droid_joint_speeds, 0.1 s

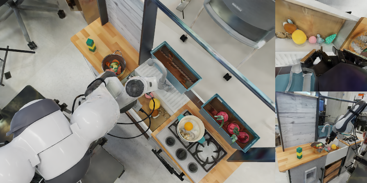R joints -24 71 18 -89 -8 175 -16, 704 -51 15, 33 17 -93, -7 99 15, 46. Camera 422 -280 1064, 22 19 -96, 66 -75 0

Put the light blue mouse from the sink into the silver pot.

[0.09, 0.59, 0.02, 0.81, 0.00, -0.23, -0.06, 0.49]
